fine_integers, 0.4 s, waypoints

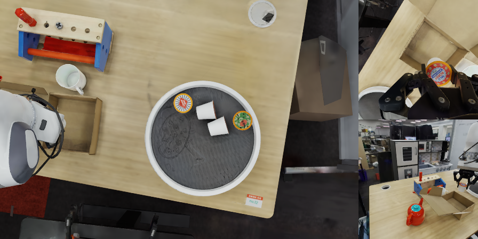R 500 138 179, -1 -1 -100, 83 56 -1, 47. Camera 485 -200 1039, 7 1 -100, 11 -99 -1
50000,13751,17913,-14737,-27738,178,4750

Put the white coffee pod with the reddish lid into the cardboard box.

50608,14047,15834,-14754,-27730,61,2408
